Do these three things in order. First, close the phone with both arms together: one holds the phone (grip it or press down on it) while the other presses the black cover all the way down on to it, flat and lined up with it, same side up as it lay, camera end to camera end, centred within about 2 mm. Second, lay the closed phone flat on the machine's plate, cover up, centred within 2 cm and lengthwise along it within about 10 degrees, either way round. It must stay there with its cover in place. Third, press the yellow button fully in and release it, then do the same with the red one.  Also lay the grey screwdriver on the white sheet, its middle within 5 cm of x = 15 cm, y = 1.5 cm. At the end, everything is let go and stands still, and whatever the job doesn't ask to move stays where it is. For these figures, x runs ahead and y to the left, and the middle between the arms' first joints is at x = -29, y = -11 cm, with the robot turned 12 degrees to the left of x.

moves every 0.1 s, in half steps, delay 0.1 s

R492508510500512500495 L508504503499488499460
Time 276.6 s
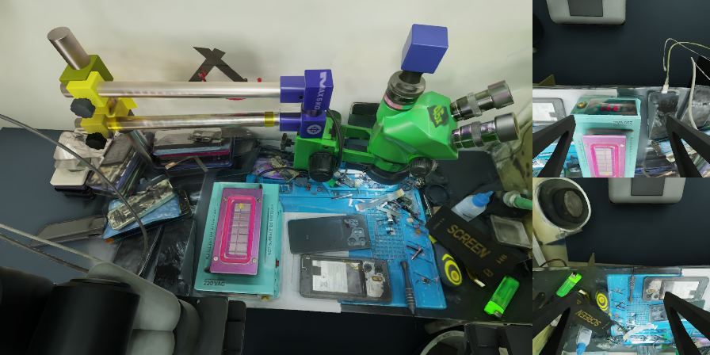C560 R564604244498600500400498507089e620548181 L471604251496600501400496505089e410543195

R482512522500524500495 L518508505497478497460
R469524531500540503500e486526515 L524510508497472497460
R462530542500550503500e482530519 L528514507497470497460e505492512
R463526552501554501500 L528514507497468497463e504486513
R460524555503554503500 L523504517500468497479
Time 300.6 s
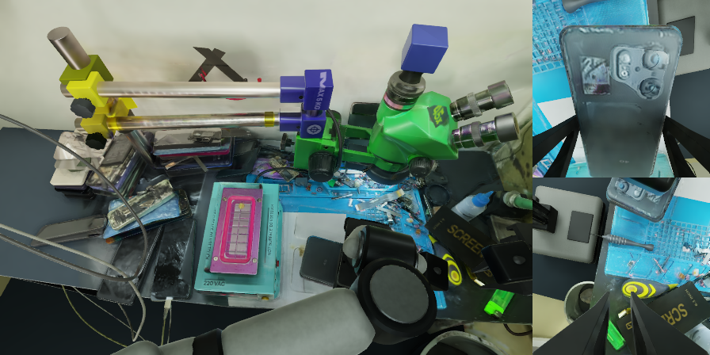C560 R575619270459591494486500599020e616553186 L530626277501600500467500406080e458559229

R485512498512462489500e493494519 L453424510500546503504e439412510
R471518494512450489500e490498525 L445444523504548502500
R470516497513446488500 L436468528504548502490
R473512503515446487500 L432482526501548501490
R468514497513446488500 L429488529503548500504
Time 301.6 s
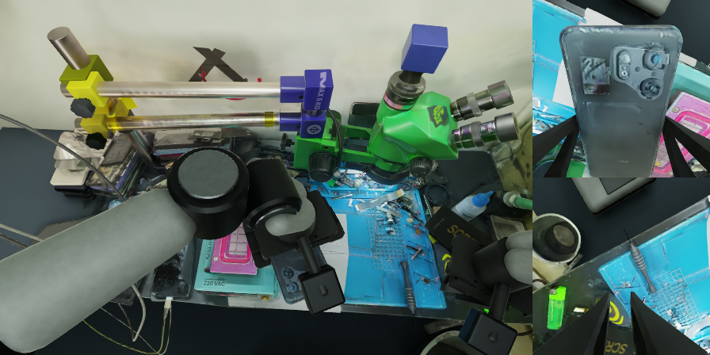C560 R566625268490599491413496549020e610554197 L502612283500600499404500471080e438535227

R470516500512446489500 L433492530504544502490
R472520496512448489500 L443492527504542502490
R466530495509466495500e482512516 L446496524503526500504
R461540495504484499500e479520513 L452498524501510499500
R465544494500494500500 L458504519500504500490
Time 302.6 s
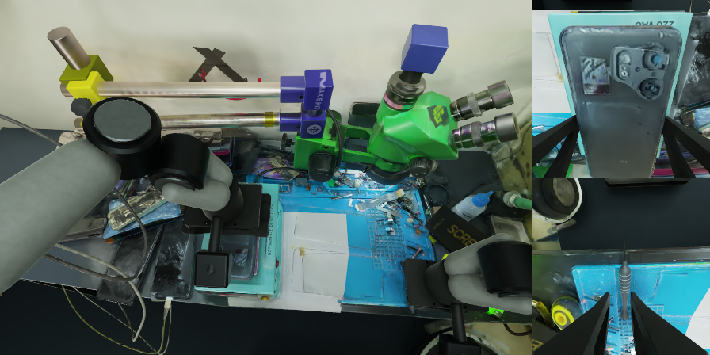C560 R558636267502600500401502511020e603561202 L480614290500600499400500506080e438535228

R492504497 L497496508501498501504
R493504498 L498496507
R493504498 L500494506503500500490
R496504498 L500494506
L501496504501500501504
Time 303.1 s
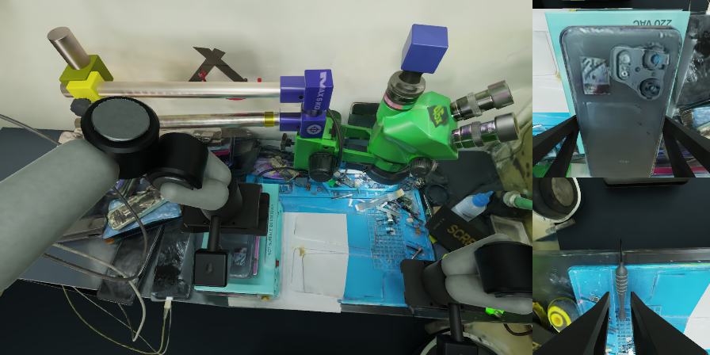C560 R557636267501600500401501510020e603561202 L479613290500600499400500506080e438535228

hold
L499500501500500500490
hold
L499502499500500500504
R497514503 L504510499
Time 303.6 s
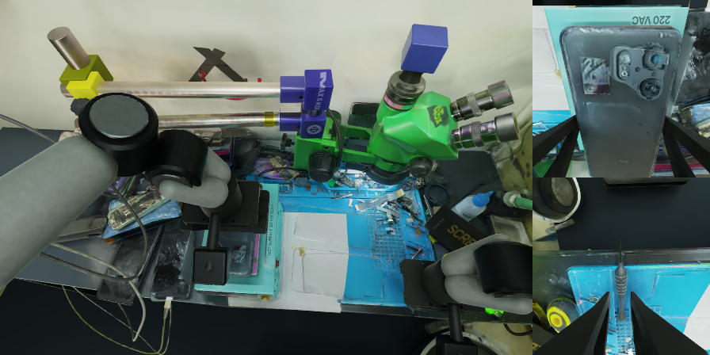C560 R557636267501600500401501510020e602561202 L479613291499600500400499506080e438535228

R494528508 L506520500500498500490
R494528505 L510520502
R494520500 L508516500499500499504
R497516500 L503514500
R501516501 L503512500499500499490
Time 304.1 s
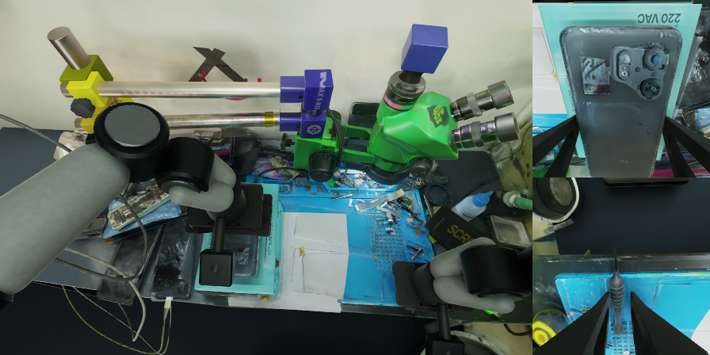C560 R556642268502600499400502510020e600564203 L480616291499600500400499505080e439537228

R501510501 L504508499
L503504500501500499504
R501496504
R501496504 L500502497499500499490
R501496504
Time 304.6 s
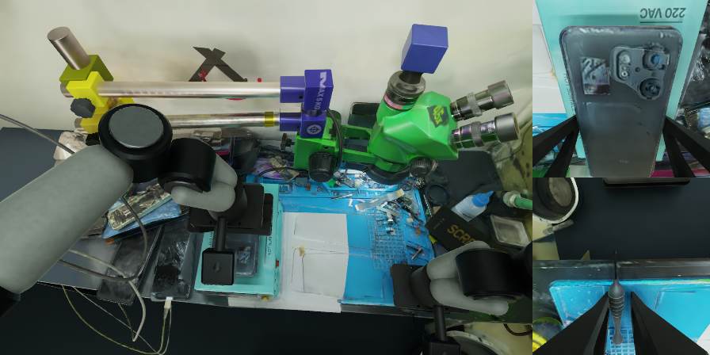C560 R556644268502600499400502510020e599565203 L480617292499600501400499505080e439538229

R500498503 L501502499499500499504
hold
L500502497500500500490
hold
hold
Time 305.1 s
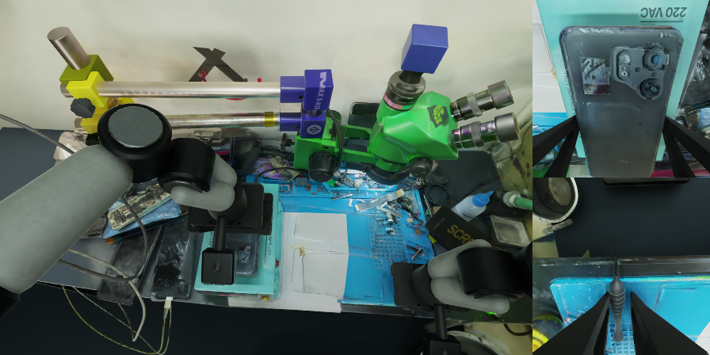C560 R556644268501600499400501510020e599565203 L480617292499600501400499505080e439538228

R500500500500498500488 L499502499500500500514
R500500500500498500488 L499502499500500500512
R501500501500500500495 L500502497500500500509
hold
hold
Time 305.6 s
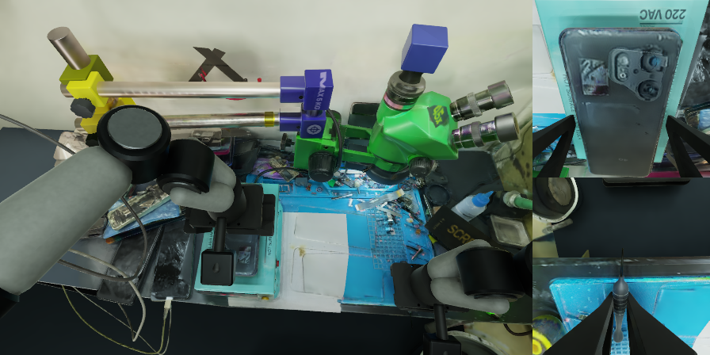C560 R556644268501600499400501509012e599565203 L480617292499600501400499505089e438537228

hold
R497474500 L502472496
R496450501 L502442490
R464450519503508500500 L505450458515500502500
R472478517501510499500 L503474462518500502500
R444490515499512501500 L500500425517502501500
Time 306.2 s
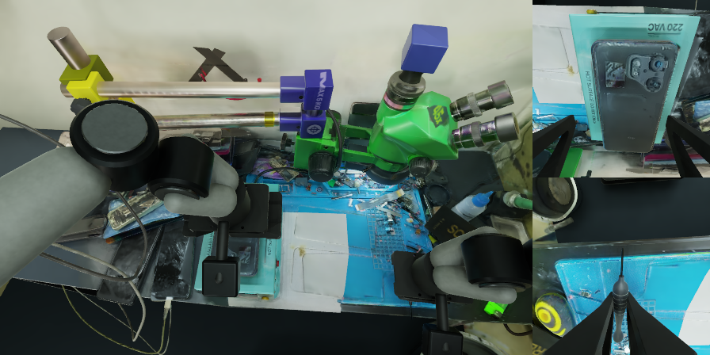C560 R554636271501600501401501514012e599563205 L484608287501600507400501506089e432532223

R416496527497518500500 L505508404527498500500
R389498538499522501500 L518504376530502500500
R384496542501522501500e431508549 L510526391535498500500
R394498541501522501500e431498549 L511544404540498499500e460516428
R419502538501518501500 L512576427538498498500
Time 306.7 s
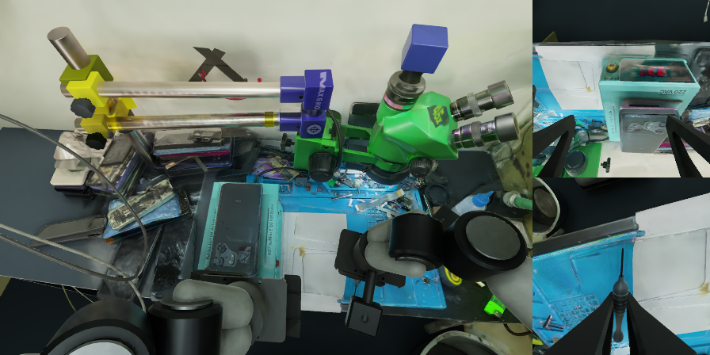C560 R532637279501600499405501532012e587567212 L488611263501593536400499506089e418528206

R433506533500516500500 L513598448540498496500
R460522515500508500500 L513592470536500498500
R481532503e479494513 L515582475530500497500
R496532498e491490511 L514550506517500498500
R506526497 L510530520e517520519
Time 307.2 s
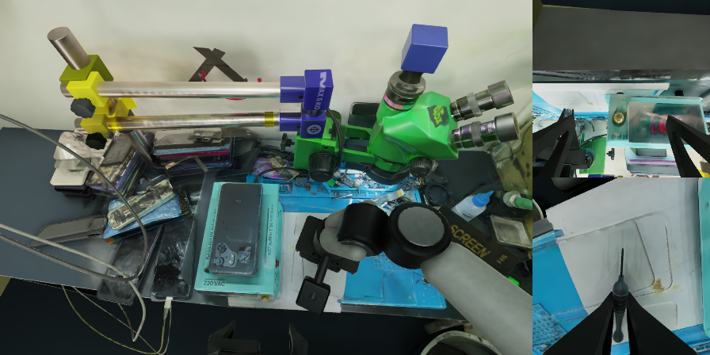C560 R520642284499600500409499540012e576568218 L490632254502577564400499504089e416544198

R504508504 L506510522e512500519
L503496516
hold
L503502497
hold
hold
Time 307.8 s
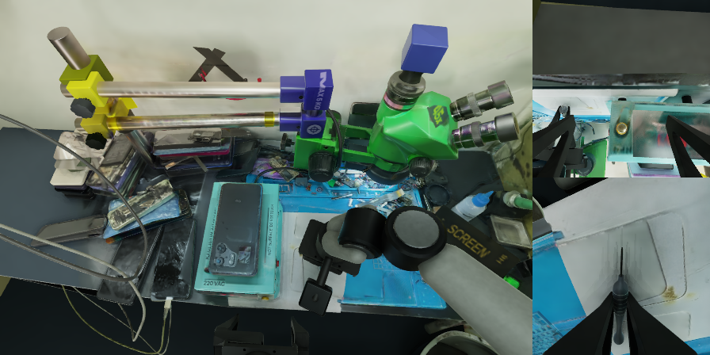C560 R521644284500600499409500541012e575567218 L491634257502576565400499505089e418546200

hold
hold
hold
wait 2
R500500500500500500518 L500500500500500500460
R499500499500500500518 L500500500500500500460
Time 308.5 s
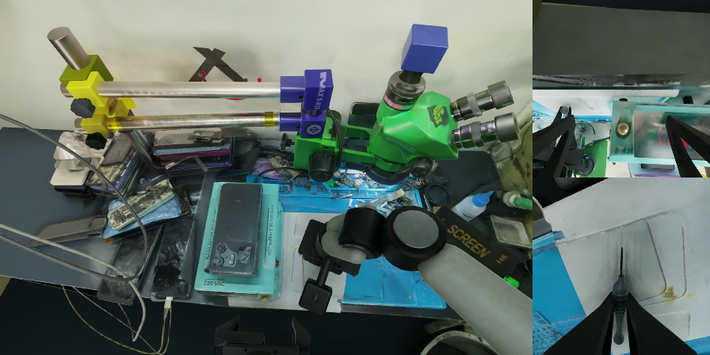C560 R521644284500600500409501541015e575567219 L492634257502576565400499505082e418547200

R499500499500500500512 L500500500500500500460
L500500500500500500460
L500500500500500500462
L500500500500500500479
hold
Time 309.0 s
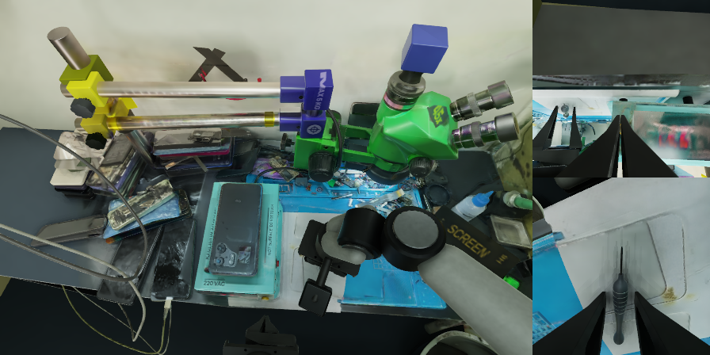C560 R521644284500600500409501541029e575567218 L492634257502576565400499505001e418547200

hold
hold
R497474497
R495448494499502501500
R490454495491520514500
R501482499482538522500
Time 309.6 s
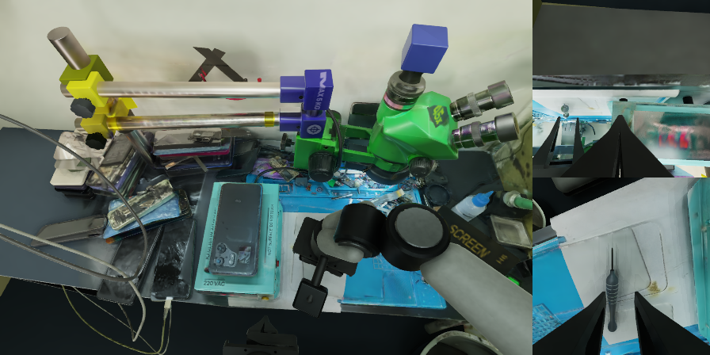C560 R517637283497600499409498542029e577567218 L492634257502576565400499505000e418547200

R506500492477546526500e521504487 L498500515
R501504486476546527500e523504484 L497500532
R498498491479544527500 L498496537
R489492491479544530500 L501494534
R493496493479546530500 L503500519
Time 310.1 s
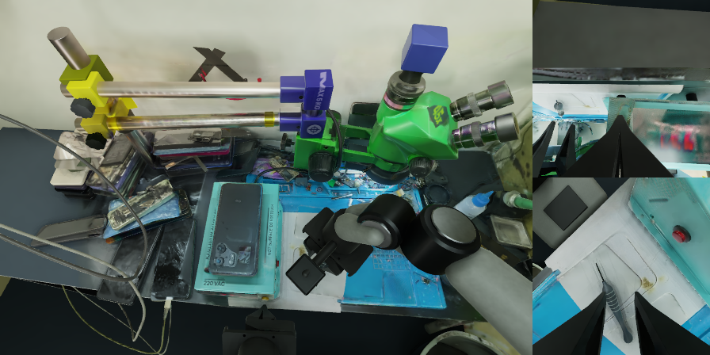C560 R516635282471595486434491575029e581569215 L491634262503576565400500504000e419547202

R495500491479546530500 L501500516
R493500490477546529500e516522470 L501498513
R492498491477546529500e514522468 L501496516
R496498496480542526500 L500496518
R495498497482542527500 L499494520
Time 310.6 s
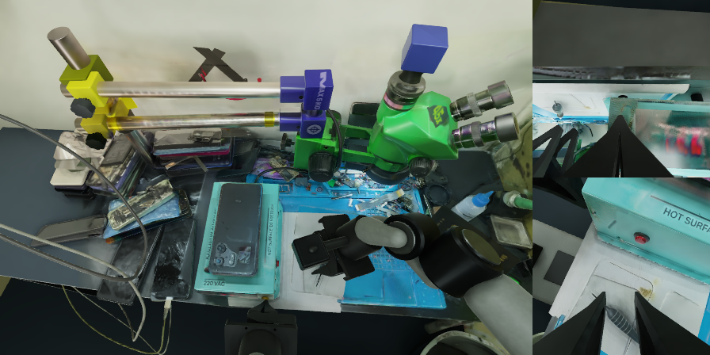C560 R512634280442580487472495596029e583576207 L492635264503577564400500505000e420547203

R486500494488538519500 L499494517
R478502490495532510500 L498492515
R475500493498526507500 L498492515
R478502496498522507500 L498492515
R488504495498512504500 L498492515
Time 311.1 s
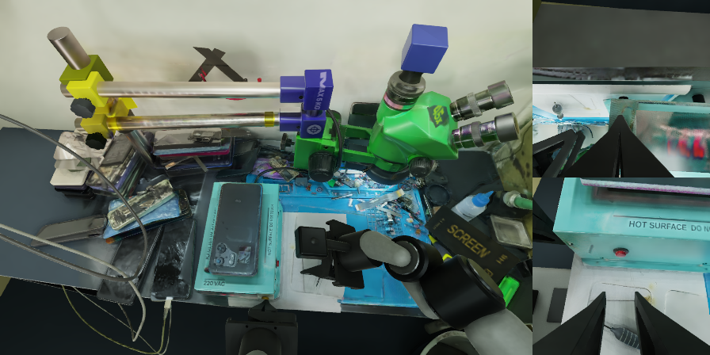C560 R508633280431572502502500600029e583582199 L492635264503577563400500505000e420548203

R493500495 L498492515
R496496498 L498492515
R497496500 L498492515
R499496501 L496492514
R499496501 L496492514
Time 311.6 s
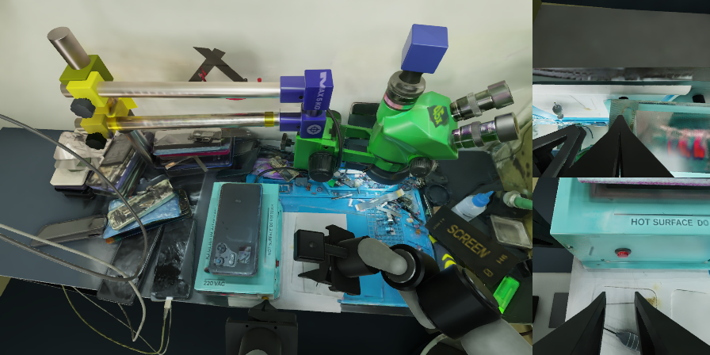C560 R507634279431572504506501600029e582584197 L492635264503578563400500505000e420548203

L498492515
L496492514
L496492514
L496492514
L496492514
L496492514
L496492514
R500500500500500500471 L496490493
R500500500500500500471 L495488470
R486500502500500500485 L487472453492500500500
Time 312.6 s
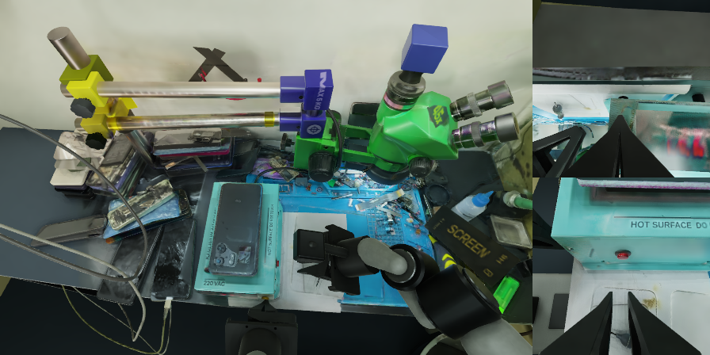C560 R507634279430572504506501600008e582584198 L492634263503577564400500505000e419546202

R469500504 L480460442477500502500
R460498504 L470444449471500504500
R466500504 L466438453470500505500
R480504505 L471452464476500506500
R480504502 L480468478486500505500
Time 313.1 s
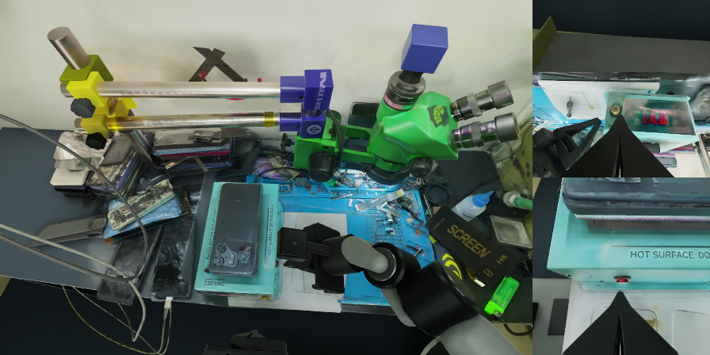C560 R500633280429571504506501600000e579584199 L488623251504588547400501506000e414532198

R486504502 L488484489493500504500
R489502502 L495494494e507474507
R490502501 L496500498e509478510
R486500499
R484500501 L504496504
